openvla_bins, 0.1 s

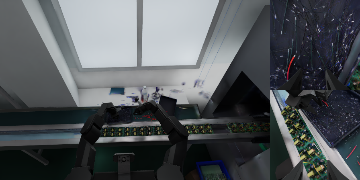R 3 197 1170, -70 49 52, 45 -26 86, 33. L -178 256 1291, 18 64 74, 42 63 -65, 33. Camera 1141, -2 -70 -72

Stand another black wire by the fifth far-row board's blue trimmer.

128 128 128 128 128 128 87 128 128 128 128 128 128 86
